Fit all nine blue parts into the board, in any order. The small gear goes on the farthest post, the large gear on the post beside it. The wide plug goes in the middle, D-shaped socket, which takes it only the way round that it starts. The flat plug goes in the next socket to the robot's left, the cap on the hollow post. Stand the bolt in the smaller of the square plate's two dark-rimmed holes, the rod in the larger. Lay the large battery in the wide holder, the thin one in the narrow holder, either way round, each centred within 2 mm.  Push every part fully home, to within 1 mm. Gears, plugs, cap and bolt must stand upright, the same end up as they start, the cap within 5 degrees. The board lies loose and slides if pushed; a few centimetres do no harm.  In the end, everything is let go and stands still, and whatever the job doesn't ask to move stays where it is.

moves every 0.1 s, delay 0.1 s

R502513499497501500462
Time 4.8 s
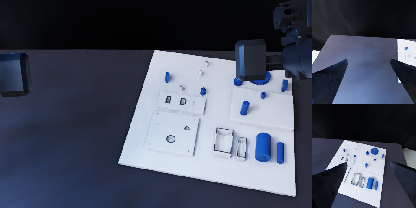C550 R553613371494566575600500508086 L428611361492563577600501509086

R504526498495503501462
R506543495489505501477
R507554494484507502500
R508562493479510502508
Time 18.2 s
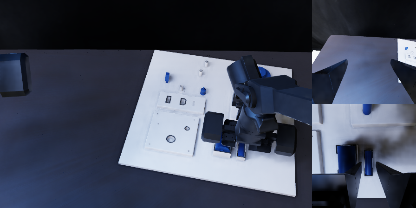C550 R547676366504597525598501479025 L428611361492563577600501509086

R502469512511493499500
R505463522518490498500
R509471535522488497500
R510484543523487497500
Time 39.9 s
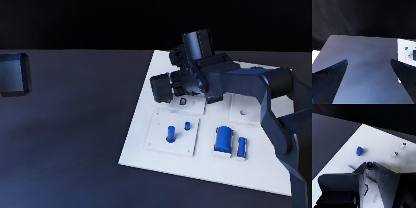C550 R515672413477571566595500532010 L428611361492563577600501509086

hold
hold
R500501500
R501503500
R501505500
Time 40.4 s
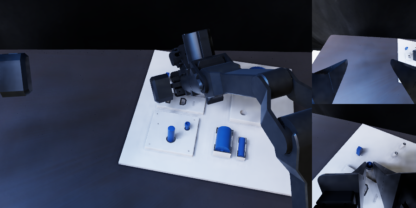C550 R515672413477571567595500532010 L428611361492563577600501509086

R500506500
R500504500
R500502500
hold
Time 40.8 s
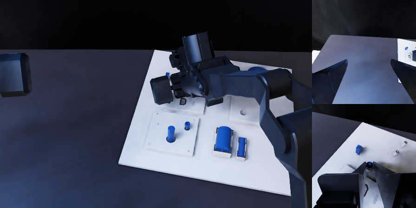C550 R515674413477571567595500532010 L428611361492563577600501509086

hold
R500503500
R500506500
R500505500
R500502500
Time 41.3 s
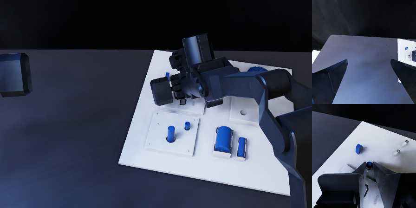C550 R515675413477571567595500532010 L428611361492563577600501509086

hold
hold
R500500500500500500516
R500499500500500500516
R501491499500500500515
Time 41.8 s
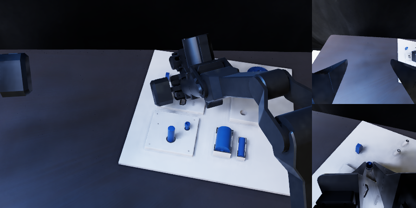C550 R515675413477571567595500532020 L428611361492563577600501509086

R501484499
R495480505498507501500
R491480510495514501500
R488488512493520501500
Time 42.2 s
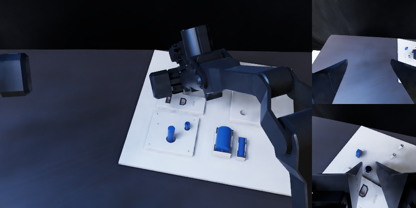C550 R514669415483573566597501523025 L428611361492563577600501509086

R488495513493522501500
R488501514492522501500
R487501514492522500500
R490504511495516501500
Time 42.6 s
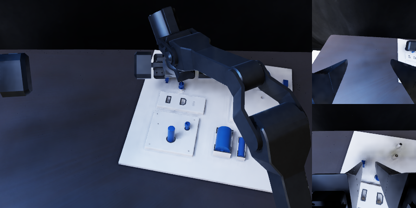C550 R509668421503580560600501493025 L428611361492563577600501509086

R493508507497510500500
R497507504498504500500
R499502501
hold
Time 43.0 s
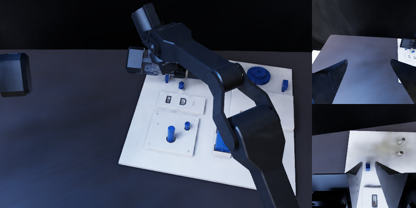C550 R507671422509582557599500484025 L428611361492563577600501509086

hold
hold
R499504500
R498509500500501500500
R500512501
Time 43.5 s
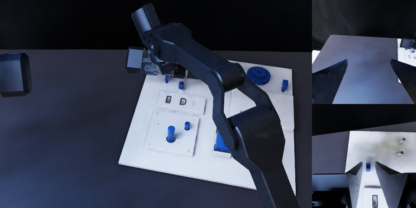C550 R507671422509581557599501484025 L428611361492563577600501509086

R500511501
R500508500
R500505500
R500503500
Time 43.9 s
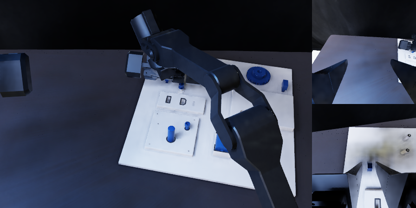C550 R507675422509581557599500483025 L428611361492563577600501509086

hold
hold
hold
R500501500500501500475
R500501500500500500475
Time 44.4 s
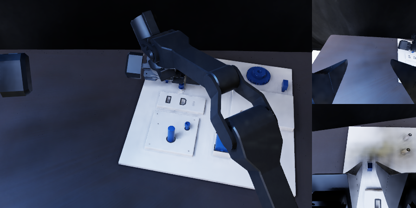C550 R507675422509581557599501483018 L428611361492563577600501509086

R500500500500500500489
R500501500500500500494
R499500500500500500494
R500500500500500500494
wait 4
R500491498
R501481495
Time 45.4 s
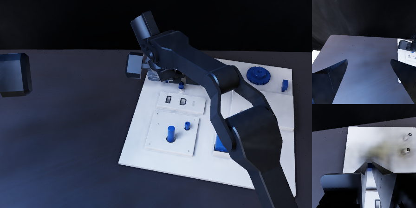C550 R507675422510581557598500483006 L428611361492563577600501509086

R500481479500502500494
R499487464
R499498459500503500494
R499502462
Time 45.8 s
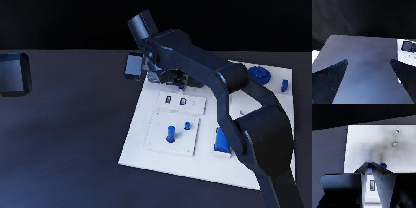C550 R506669411511581557598500481006 L428611361492563577600501509086

R500508476
R500512488
R500507496
R500502499
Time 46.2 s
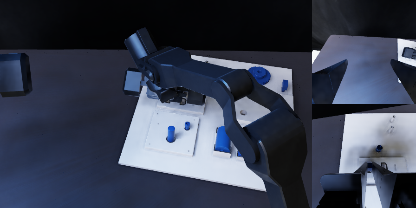C550 R507672404512581557598500480006 L428611361492563577600501509086

hold
hold
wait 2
R500501500500501501494
R500503500
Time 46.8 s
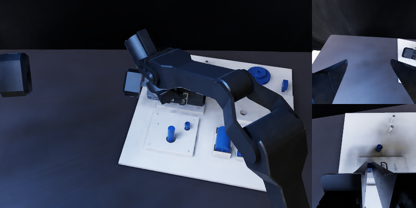C550 R507672404512581557598501479006 L428611361492563577600501509086

R500504499
R499505499
R500504500
R500504500
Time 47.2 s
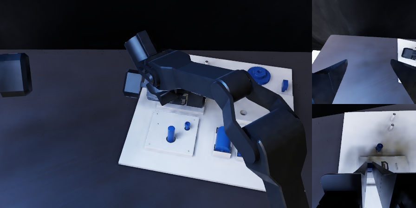C550 R507673404512581557598501479006 L428611361492563577600501509086

R500503499
R500502499
R500502499
R501502500
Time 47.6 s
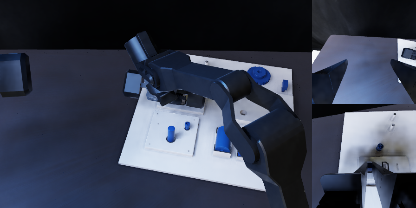C550 R507674404511581558598501479006 L428611361492563577600501509086

R501502499
hold
hold
R501502500
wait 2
R500498500
R500495499
R500496500
R500496501
R500497501
R500498501
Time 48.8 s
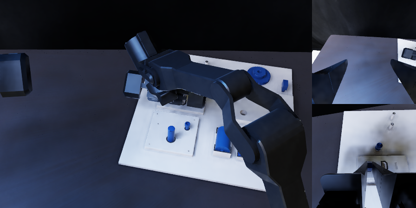C550 R507674404512581557598500479006 L428611361492563577600501509086

R499499501
R499500501
R500500501
R500501501
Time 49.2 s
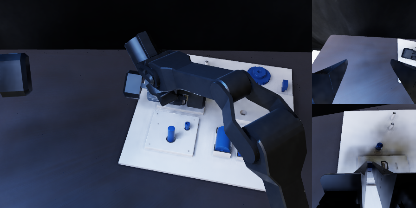C550 R507674404512581557598501479006 L428611361492563577600501509086

hold
hold
R499498501
R499498501
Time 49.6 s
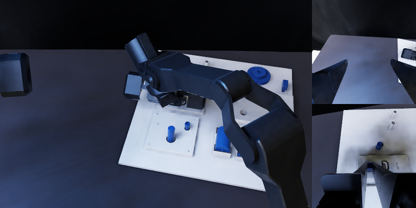C550 R507675404512581557598501479006 L428611361492563577600501509086

R500498501
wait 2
R500501500
R501504500
R500505500
R500504500
R500503500
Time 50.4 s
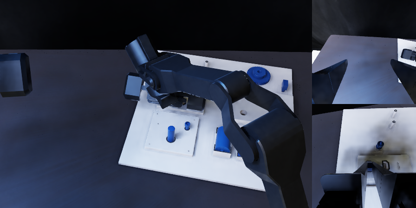C550 R507676404512581557598501479006 L428611361492563577600501509086

hold
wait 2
R500500500500500500519
R500498500500500500519
R500489500500500500517
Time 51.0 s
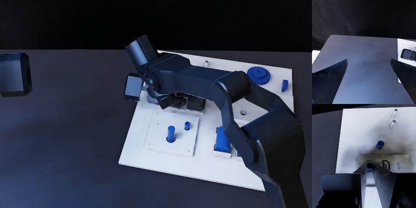C550 R507676404512581557598501479017 L428611361492563577600501509086

R500480500
R517478501
R533481503
R549491505501500499500
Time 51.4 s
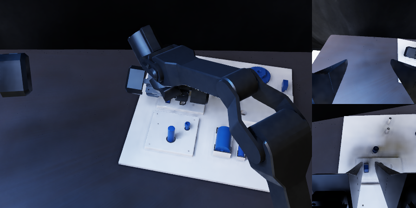C550 R513669405512581557598501478024 L428611361492563577600501509086

R556497506
R559501506502500499500
R560500506
R560499507502500499500
